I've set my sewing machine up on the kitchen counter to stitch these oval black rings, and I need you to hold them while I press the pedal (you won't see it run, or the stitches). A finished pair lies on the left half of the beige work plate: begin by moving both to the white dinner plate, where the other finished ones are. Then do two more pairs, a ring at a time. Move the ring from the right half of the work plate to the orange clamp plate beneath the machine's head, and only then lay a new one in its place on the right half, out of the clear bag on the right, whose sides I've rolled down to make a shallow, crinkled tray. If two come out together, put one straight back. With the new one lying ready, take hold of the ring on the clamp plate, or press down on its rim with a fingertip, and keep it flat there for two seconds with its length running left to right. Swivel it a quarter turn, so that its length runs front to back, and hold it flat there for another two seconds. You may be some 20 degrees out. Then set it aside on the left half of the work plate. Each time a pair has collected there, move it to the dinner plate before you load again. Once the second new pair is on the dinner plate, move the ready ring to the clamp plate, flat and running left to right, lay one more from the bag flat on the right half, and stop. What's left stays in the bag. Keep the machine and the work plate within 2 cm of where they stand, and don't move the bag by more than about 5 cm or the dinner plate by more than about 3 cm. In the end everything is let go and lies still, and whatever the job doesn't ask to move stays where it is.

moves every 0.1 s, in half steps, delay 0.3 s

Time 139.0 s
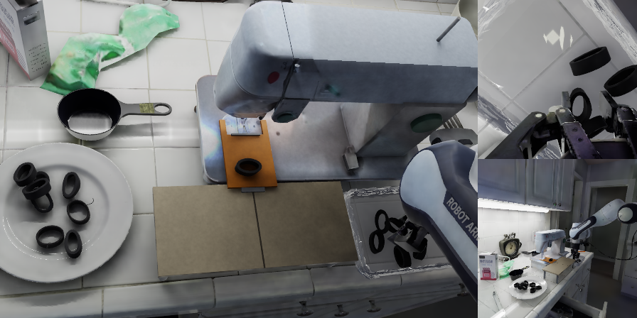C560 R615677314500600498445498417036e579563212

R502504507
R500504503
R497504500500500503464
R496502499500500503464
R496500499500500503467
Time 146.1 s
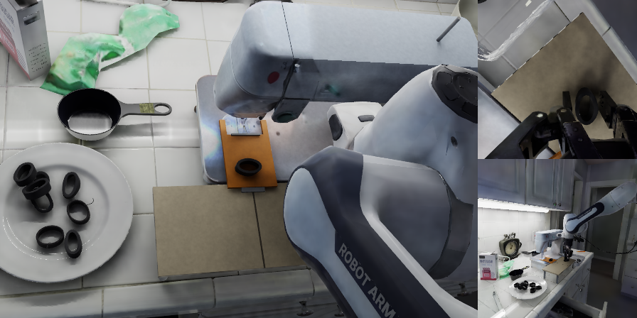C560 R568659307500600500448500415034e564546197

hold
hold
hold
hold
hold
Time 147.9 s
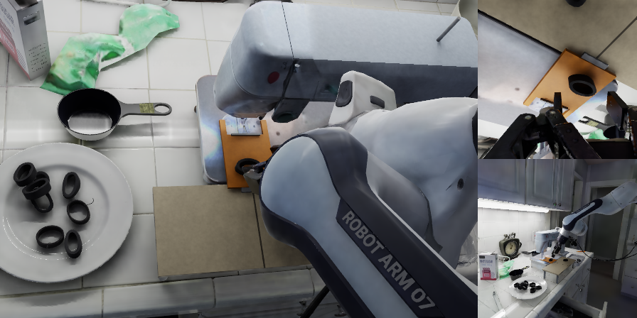C560 R545649327471589536423500436051e565545196

R506508502
R504502501506496499500
R502500501506496499500
R502500501506496499500
hold
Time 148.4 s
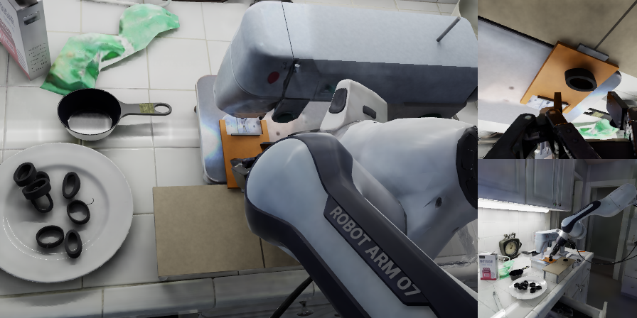C560 R543652329468586540420498441051e565546198

hold
R503502497
R501502496
R501500496
R501500496
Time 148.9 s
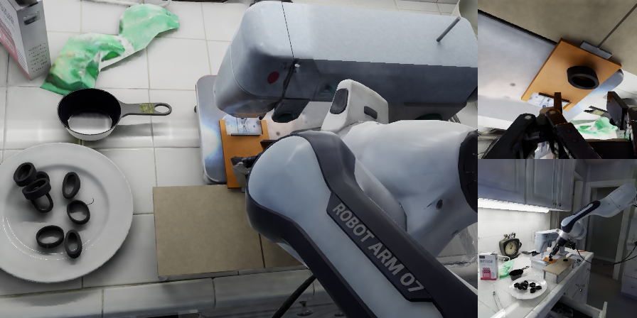C560 R543651329468585542420499440051e565546198

R499500494
R499500494
R501498496
R500498497
R500496497
R500496497
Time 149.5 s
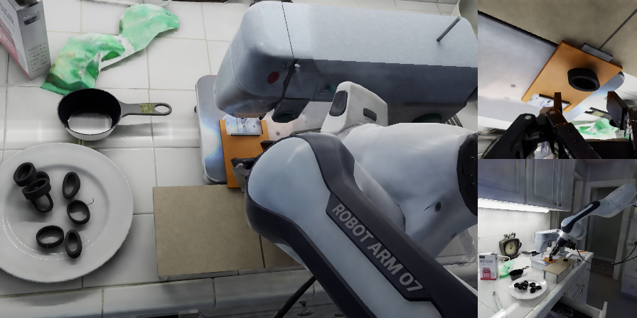C560 R543652329468585542421500439051e565546198

R500506497
R500518497
R501524498
R500528500
R502524504
R501520506
R501514508
R499510507
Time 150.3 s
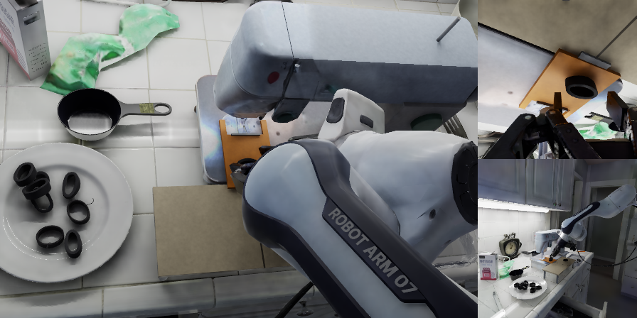C560 R543654328468585542421500439051e565546198

R499508507
R499508507
R499508507
R501506508
R499502507
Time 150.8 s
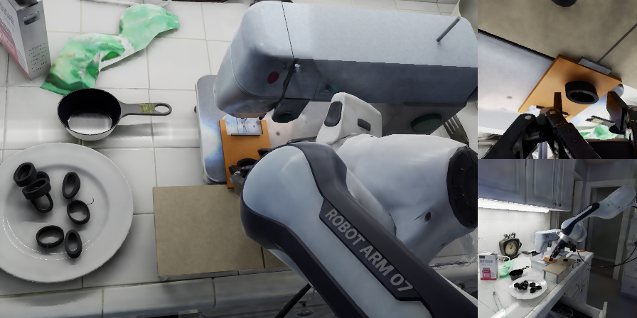C560 R543656328468585542421500439051e565547198

R499498507
R498498509500500500460
R498498506500500500460
R499500504500500500460
R499502502499500502463
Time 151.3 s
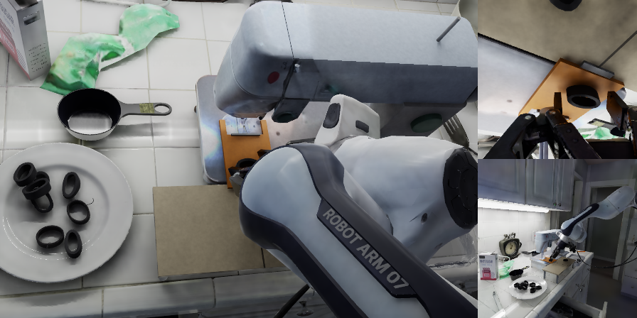C560 R543657328468585542421500439050e565547199

R498502499499500502469
R498504499499500502469
R500504497499500502469
R500504497
R500504497
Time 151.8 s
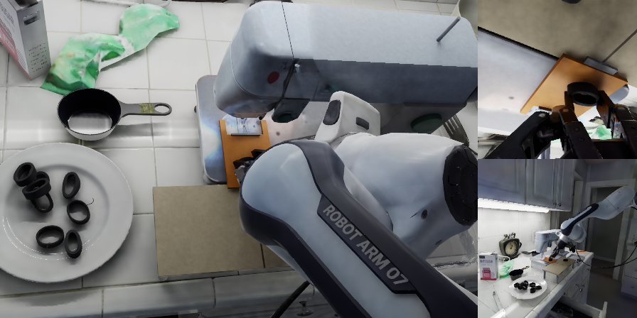C560 R543656329468585542420500439031e565548200

R500504497
R500504497
R500504497
R500504497
R500502497
R500502497
R500502497
R500502497
R500502497
R500502497
hold
R500502500
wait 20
R500484500
R500466500
R500466500
R500466500
R503468503
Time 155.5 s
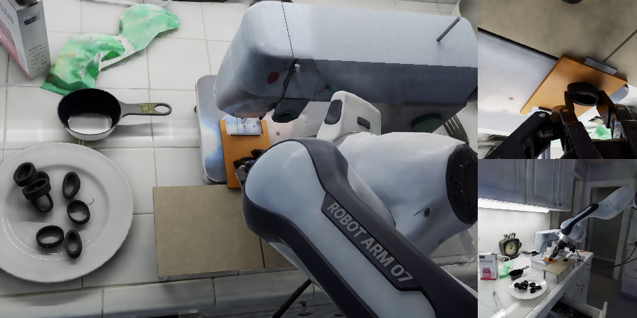C560 R543656329467585542421499439031e565548200

R503468503
R503466503
R503466503
R504468501
R506474499
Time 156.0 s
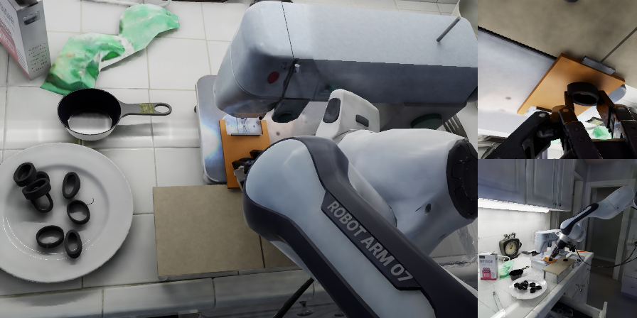C560 R543656329467585540422499438031e565548200

R504484498
R504494495
R501502493
R501506493
R501506493
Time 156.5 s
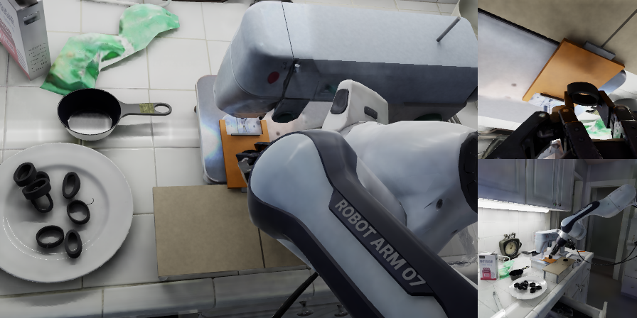C560 R543652330467585542421499439031e565547198

R501504496
hold
hold
hold
hold
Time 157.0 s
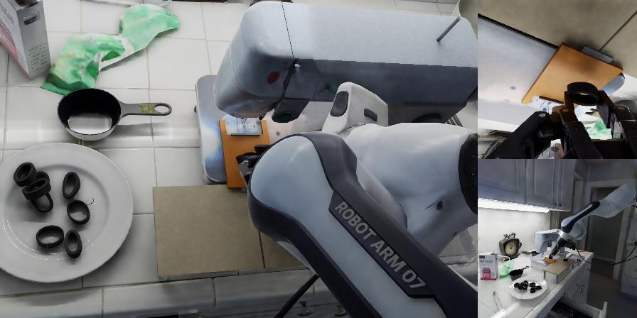C560 R543652329467585541421499439031e565546198

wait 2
R500504503501506498490
R500506503501512498490
R500506503501526498490
R499506502501536498490
R498504499500546500490
R498502499500552500490
R500500497500556500490
R501500498500556500490
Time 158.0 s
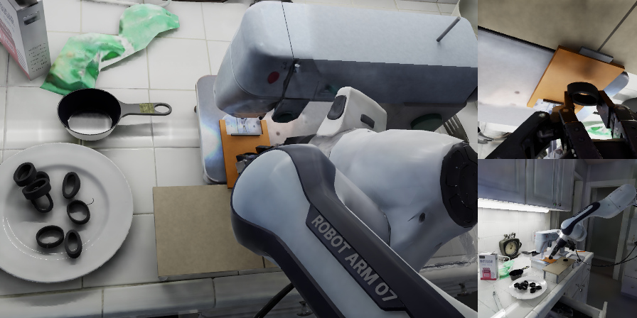C560 R544653330473585545414500450031e562546197

R503500497502556501490
R504500498503556500490
R504500501503558500490
R502500504501558498490
R501500508501556498490
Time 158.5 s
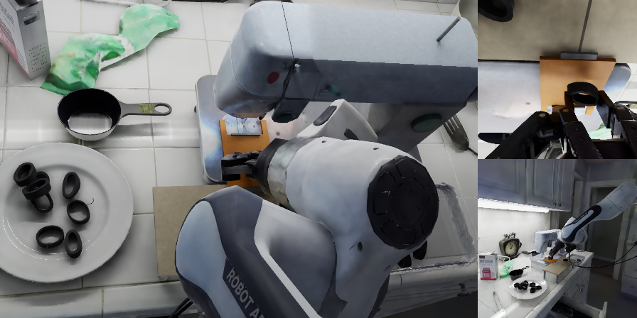C560 R543653329490585551402499482031e552546195

R500502510501556498490
R501502511500556497490
R501500514501556496490
R499500520501556493490
R497500523501554493490
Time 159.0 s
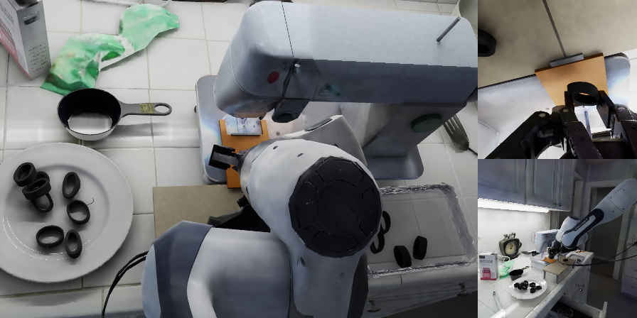C560 R544651327506585552401498515031e540546191

R496502525501554493490
R494502523501554493490
R494504523502552491490
R491504524502550491490
R488506524501540493490
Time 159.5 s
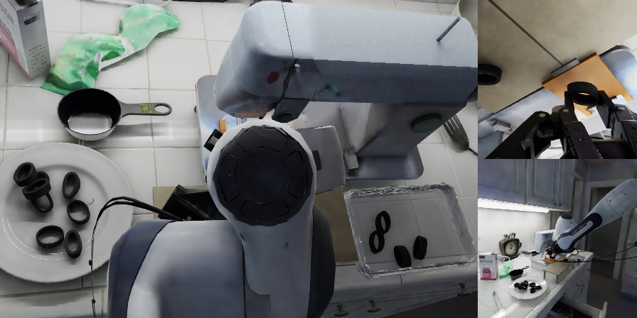C560 R545651325525586544415498553031e526552188

R488508524501530493490
R488514521499518494490
R488522518499508494490
R486522517
R485522516
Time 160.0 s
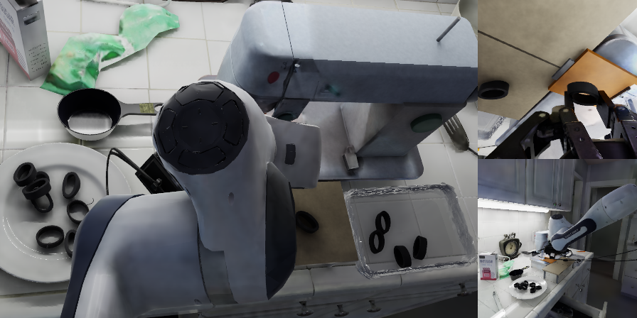C560 R546651325538586535433499574031e518560189

R483518517
R481514518
R481512518
R481512518
R481512518
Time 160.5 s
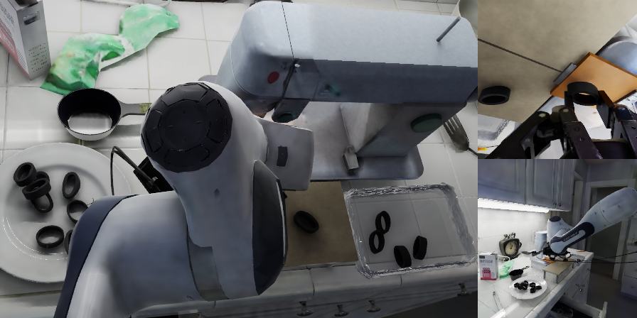C560 R547653325541585534436500577031e516563190

R483512515
R487514510
R492514507
R497512503
R500508500
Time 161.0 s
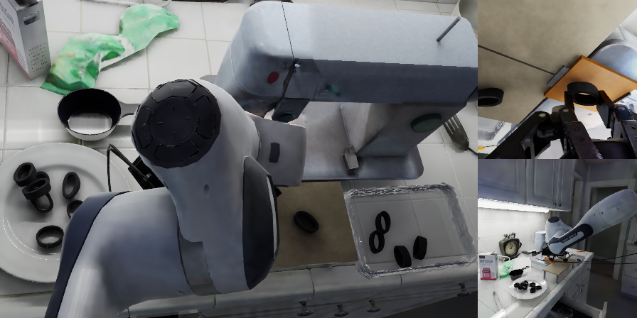C560 R545654327541584535435500576031e515564191

R500506497
R500504497
R500504497
R500504497
R500504497
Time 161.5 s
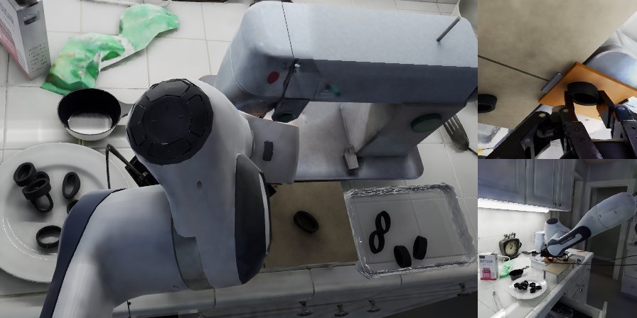C560 R544656328541585534435500576031e515566192

R498504496
R498504496
R498504496
R498504496
R498504496
R498504496
R498504496
R498504496
R498504496
R500504497
R500502497
R500502500
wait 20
R491482492
R484462485
R478458467500496500490
R475456449500492500490
R458458415500482500490
R443460389501470498490
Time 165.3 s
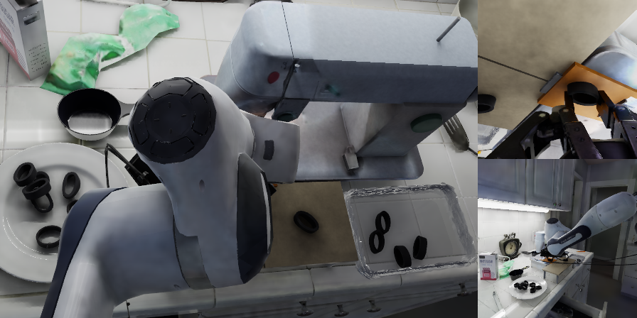C560 R543656328540585534435500576031e515565191

R433468376503466497490
R429478371500464497490
R450492396500472497490
R473500425501480498490
R501500460503488497490
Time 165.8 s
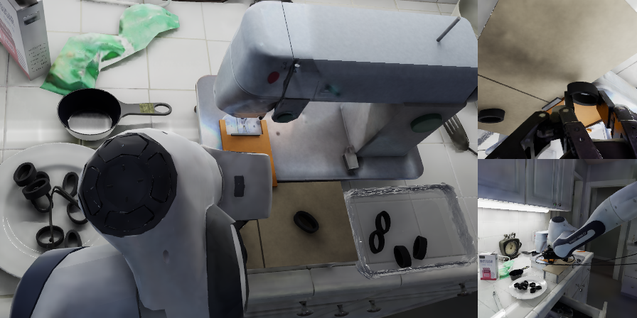C560 R530653314534585540425500566031e513557180

R517494485504494498490
R521486499
R519484502
R519484502
R519484502
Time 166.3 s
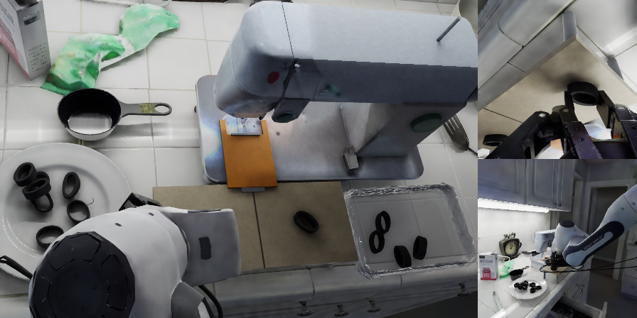C560 R523658302530586542418500557031e513552170

R519486502
R519486502
R517490501
R513492503
R506494505
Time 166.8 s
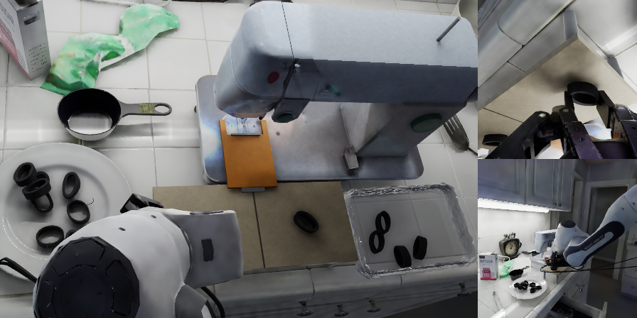C560 R523657302529586543418500557031e514551170

R502498504
R499498504501500498514
R499498504501500498513
R499498504501500498513
R498498506503500500507
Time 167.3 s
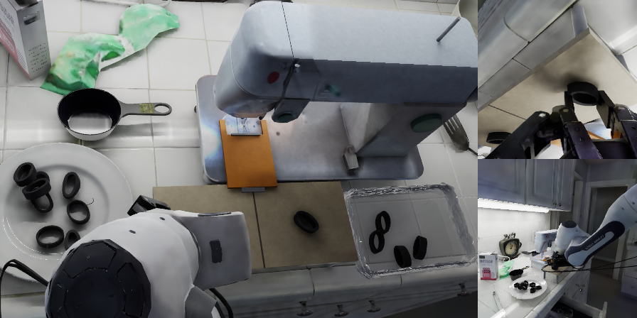C560 R525657302530585543418500557031e514551170

R495496506
R494494508
R495494506
R495496506
R496496505
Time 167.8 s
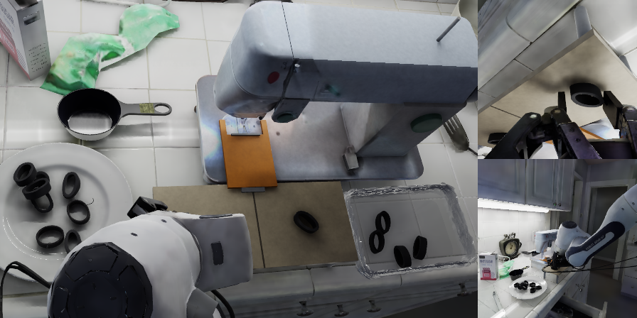C560 R526658302530585543417500556044e514551170

R497498503
R497498503
R497498503
R497498503
hold
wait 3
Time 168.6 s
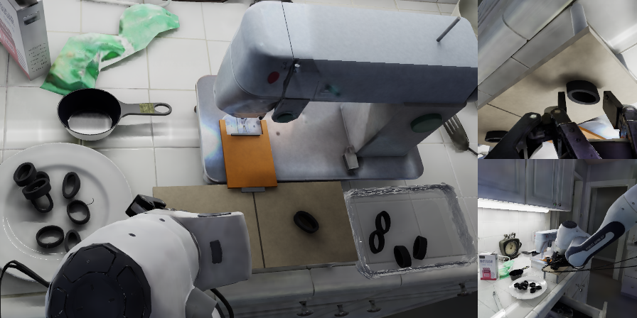C560 R525657303529585544417500556044e514551170

hold
R501482498
R501462498
R517454501498500499510
R531456500497498500510
R574468501496494502508
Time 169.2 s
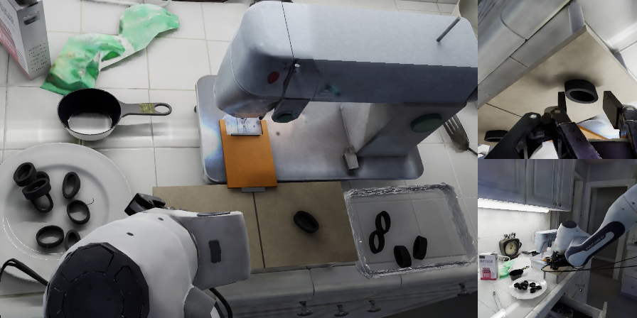C560 R525657303529585544417499556044e514551170

R613480504494490501500
R649490507493484502500
R667494509495480503500
R657498506495478506500
R636502504497476507500
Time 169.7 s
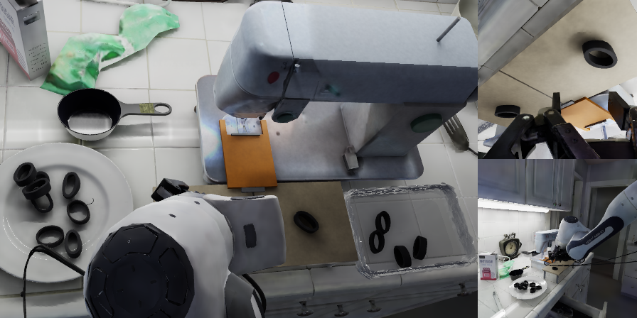C560 R536650307531583545417501556054e519548172

R591506499497478507500
R559508497498482506500
R522514492499486504500
R502518488497488503500
R493518487499490502500
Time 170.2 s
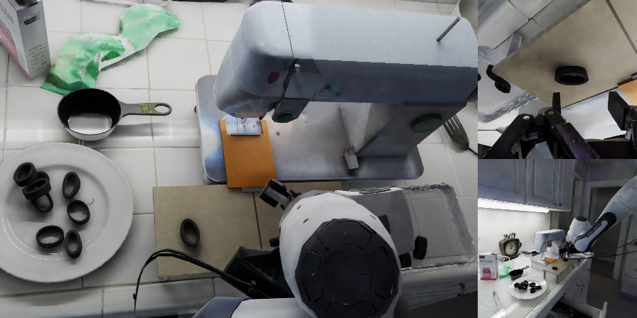C560 R566650311528584546413501550054e533543180

R494512488499492502500
R500508487499492502500
R504504488499494502500
R504504488499494502500
R504502488499494502500
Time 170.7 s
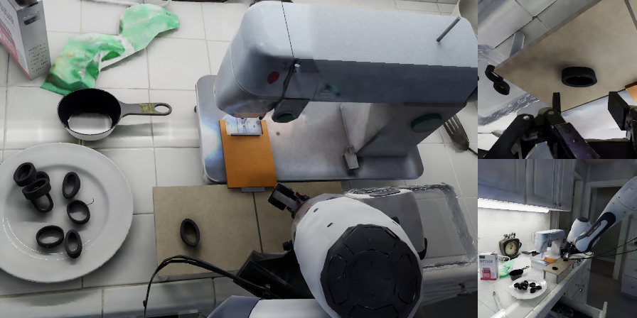C560 R567652311525585547412500547054e537542182

R502502488
R500502490
R498502493
R497500497
hold
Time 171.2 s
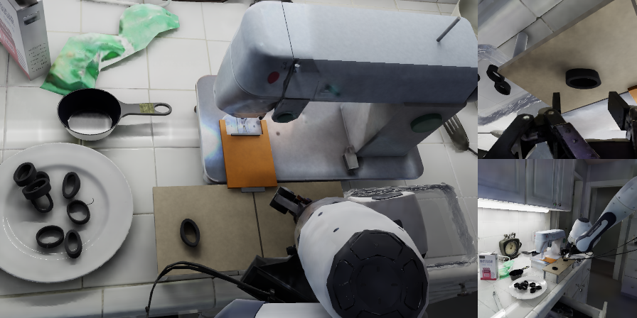C560 R568652310525585547411501545054e538541182

hold
hold
hold
R502514504
R502526507
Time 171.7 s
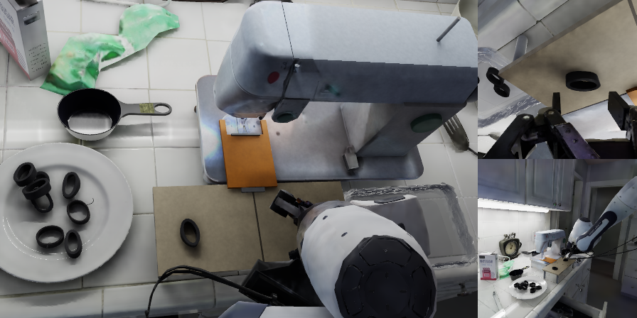C560 R567652309523585547411499545054e539541182

R504532508
R507532508
R509526508
R508520509
R507514508
R507510508
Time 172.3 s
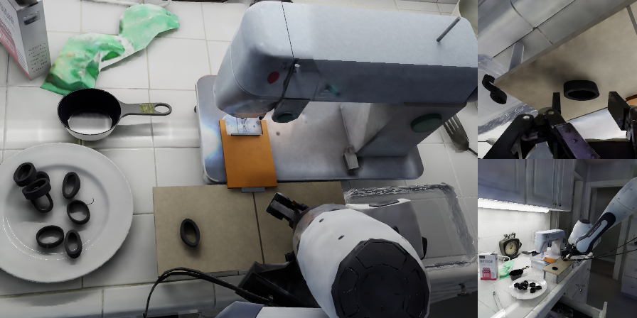C560 R567656309522586547411498545054e539541183

R507508508
R507508508
R507508508
R507506508
R507504508
R504502508
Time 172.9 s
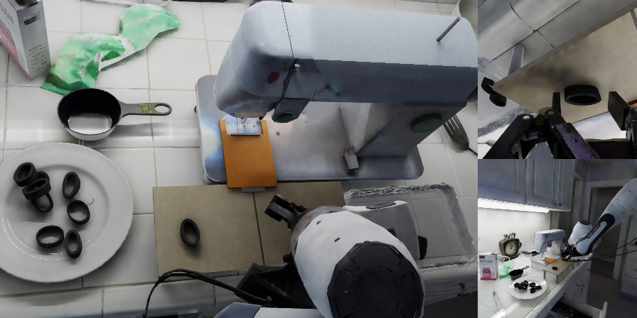C560 R567657309522586547411498545054e539542184

R502498507501500498460
R499498504501500498460
R499498502500500500460
R498498499500500500460
R498500499500500500462
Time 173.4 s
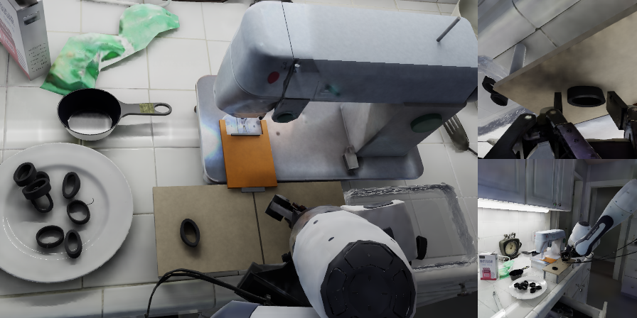C560 R568658310524585547411500545045e538543185

R500500497500500500463
R500500497500500500463
R500480497
R500460497
R484452507500486500490
R469452513497472500490
R441466529494446501490
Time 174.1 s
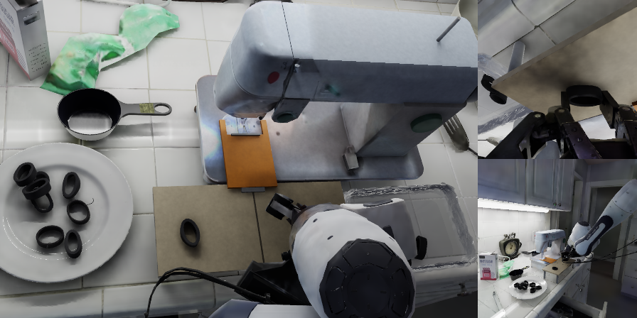C560 R568657311524584548411500545038e538543185

R447476524495450503490
R440478536495440503490
R455476530499452502490
R439482541500440503490
R449486531502452501490
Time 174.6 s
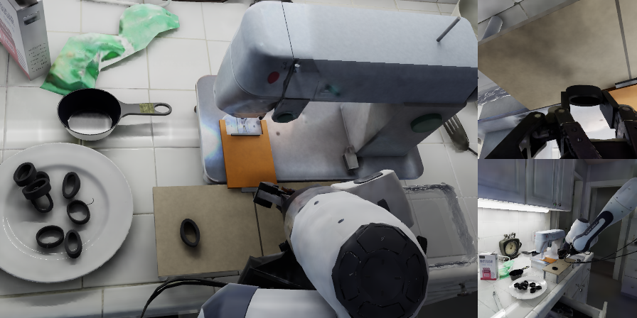C560 R561653315516585551404501528038e543542185

R431492544500436500490
R438500548500440500490
R444510550500446500490
R466520542498466499490
R479530532498480499490
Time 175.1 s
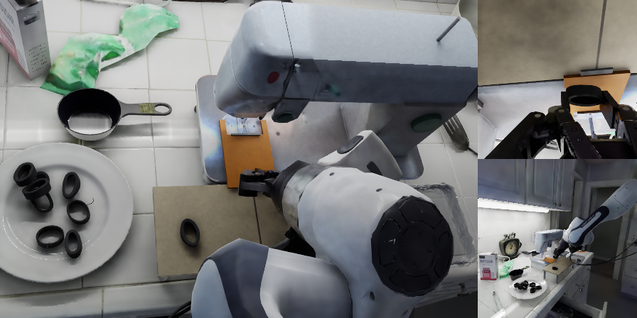C560 R550651323495585553400500491038e554542191

R486528520497490500490
R488522511497492500490
R492512507497494500490
R495506503
R496504502
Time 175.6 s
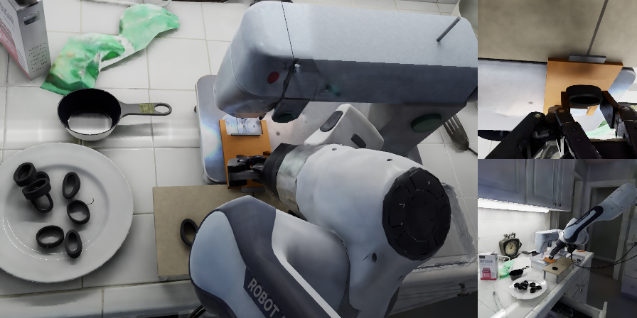C560 R545653329486584552403500474038e559545196

R496504499
R496506499
R498504499
R500506500
R500508500
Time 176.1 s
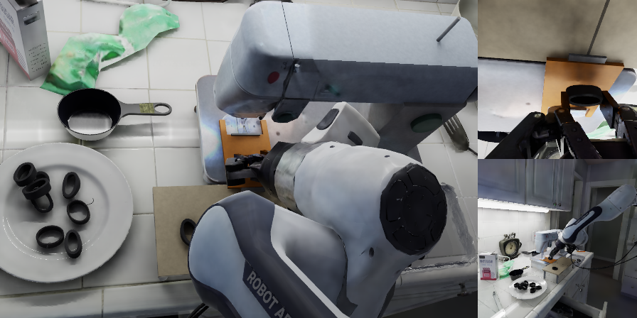C560 R544654330485585551404500472038e559546197

R500508500
R500508500
R500506500500502500518
R500504500500502500518
R500502500500502500518
